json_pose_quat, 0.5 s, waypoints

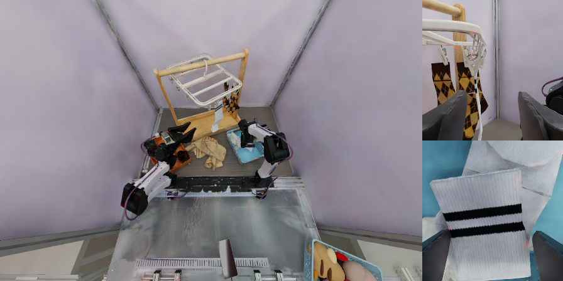R 303 -231 58, 9 -27 -96, -99 10 -13, 72. L 220 128 404, 47 -60 65, -79 -61 0, 43. Camera -188 4 950, 50 2 -86, -1 -100 -3
{"right": {"position": [0.303, -0.231, 0.058], "rotation": [0.055, 0.655, -0.741, 0.134], "gripper": 0.072}, "left": {"position": [0.220, 0.128, 0.404], "rotation": [0.399, 0.377, -0.184, 0.815], "gripper": 0.043}}

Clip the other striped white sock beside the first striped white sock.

{"right": {"position": [0.297, -0.225, 0.075], "rotation": [0.049, 0.669, -0.731, 0.120], "gripper": 0.067}, "left": {"gripper": 0.044}}
